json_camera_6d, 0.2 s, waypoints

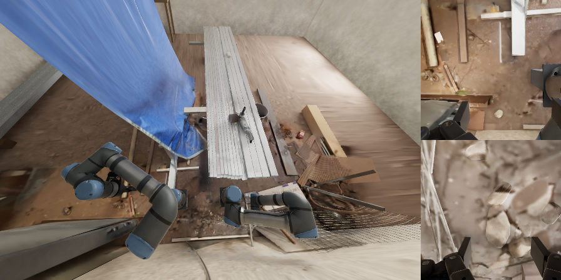R 309 787 1262, 10 54 84, 24 -83 50, 66. L -510 309 771, -8 35 93, 100 -2 9, 87. Camera 1564, 4 -51 -86
{"right": {"position": [0.309, 0.787, 1.262], "rotation": [-0.966, -0.150, 0.208, 0.238, -0.831, 0.503], "gripper": 0.066}, "left": {"position": [-0.510, 0.309, 0.771], "rotation": [-0.056, -0.935, 0.349, 0.995, -0.024, 0.093], "gripper": 0.087}}

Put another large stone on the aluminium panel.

{"right": {"position": [0.310, 0.793, 1.272], "rotation": [-0.967, -0.150, 0.208, 0.237, -0.831, 0.504], "gripper": 0.066}, "left": {"position": [-0.510, 0.309, 0.771], "rotation": [-0.055, -0.936, 0.349, 0.995, -0.024, 0.093], "gripper": 0.087}}
